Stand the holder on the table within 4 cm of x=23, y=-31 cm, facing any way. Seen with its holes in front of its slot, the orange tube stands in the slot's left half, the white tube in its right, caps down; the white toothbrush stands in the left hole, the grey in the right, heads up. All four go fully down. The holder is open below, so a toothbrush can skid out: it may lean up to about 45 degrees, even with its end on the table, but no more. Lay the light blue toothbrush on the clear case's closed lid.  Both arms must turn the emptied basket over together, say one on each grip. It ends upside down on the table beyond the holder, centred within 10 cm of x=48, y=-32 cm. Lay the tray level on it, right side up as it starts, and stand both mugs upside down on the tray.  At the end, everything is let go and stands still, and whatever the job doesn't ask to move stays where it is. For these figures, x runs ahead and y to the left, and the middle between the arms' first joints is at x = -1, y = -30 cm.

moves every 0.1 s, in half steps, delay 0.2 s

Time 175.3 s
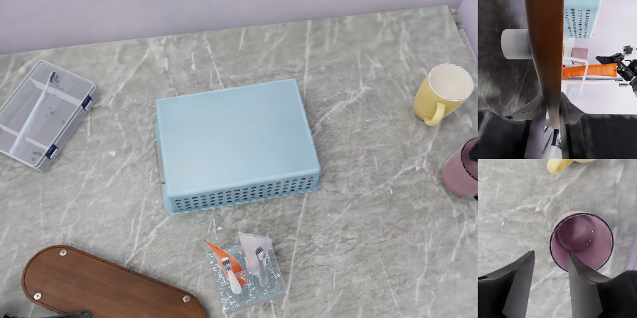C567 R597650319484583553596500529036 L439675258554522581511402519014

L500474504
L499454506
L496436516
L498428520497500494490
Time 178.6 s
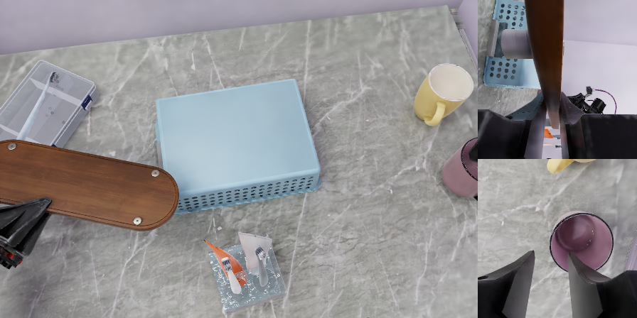C567 R597650319484583553596500529036 L432643295542515589506401514014

L546502534498484498490
L544500540498480498490
L557502547498480500490
L546502538498484500490
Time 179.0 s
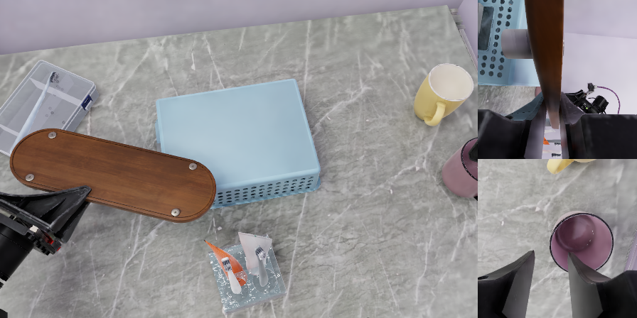C567 R597650319484583553596500529036 L445643300544516588506401515014

L541496543500482500490
L540486549504480500490
L554484557504478498490
L545482546506484499490
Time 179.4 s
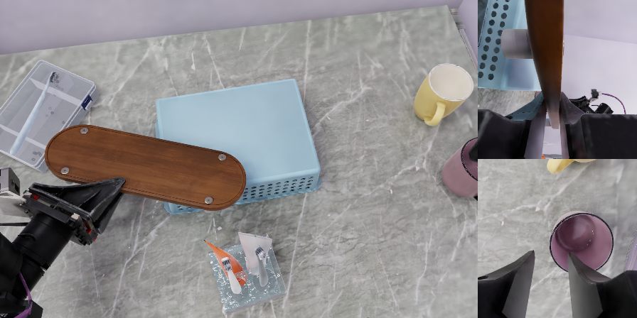C567 R597650319484583553596500529036 L456645304541520589506402520014

L543482545506482499490
L542478549506480499490
L553476559508478499490
L545476546508484499490
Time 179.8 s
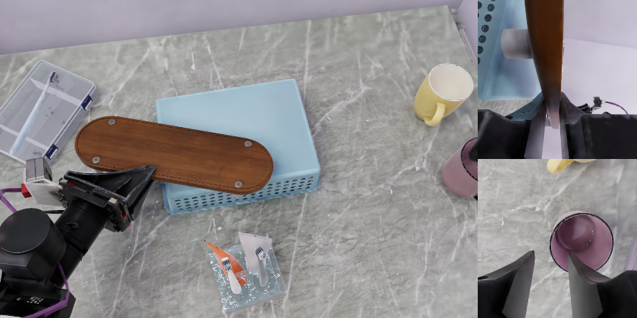C567 R597650319484583553596500529036 L466646309538522590506403522014

L543484543506482497490
L543488545504482497490
L554488557504480497490
L545486546506484497490
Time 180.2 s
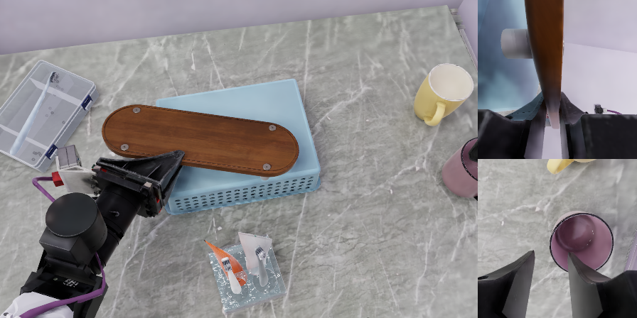C567 R597650319484583553596500529036 L477646315535523591505403522014

L542494539504484498490
L530502536504484498490
L529504540504482498490
L524504535504484498490
